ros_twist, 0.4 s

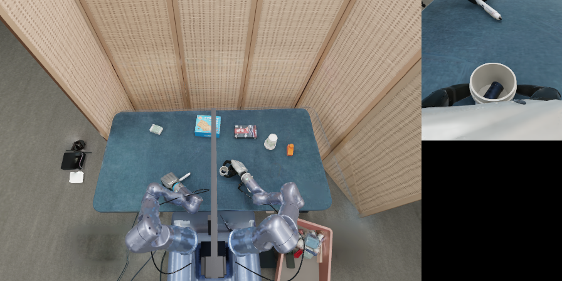R 407 -66 26, -11 83 -54, 99 13 0, 50, tips -4 93 122, -15 135 139, -23 79 97, -35 84 75, -51 82 66. L 329 234 7, 8 -11 -99, 76 64 -1, 16, tips -2 94 115, 14 116 138, 21 81 92, 35 87 77, 51 83 66. Camera -84 -2 1319, 48 2 -88, 2 -100 -1

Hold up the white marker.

right_twist: {linear: {x: -0.003, y: -0.009, z: 0.015}, angular: {x: -0.07, y: 0.02, z: 0.00}}
right_gripper: {position: 0.030}
right_thumb: {thumb_x: 0.000, thumb_y: 0.000, thumb_z: 0.000}
right_index: {index_x: 0.000, index_y: 0.000, index_z: 0.000}
right_middle: {middle_x: 0.000, middle_y: 0.000, middle_z: 0.000}
right_ring: {ring_x: 0.000, ring_y: 0.000, ring_z: 0.000}
right_little: {little_x: 0.000, little_y: 0.000, little_z: 0.000}
left_twist: {linear: {x: -0.001, y: -0.002, z: -0.003}, angular: {x: -0.01, y: 0.01, z: -0.01}}
left_gripper: {position: 0.015}
left_thumb: {thumb_x: 0.000, thumb_y: 0.000, thumb_z: 0.000}
left_index: {index_x: 0.000, index_y: 0.000, index_z: 0.000}
left_middle: {middle_x: 0.000, middle_y: 0.000, middle_z: 0.000}
left_ring: {ring_x: 0.000, ring_y: 0.000, ring_z: 0.000}
left_little: {little_x: 0.000, little_y: 0.000, little_z: 0.000}
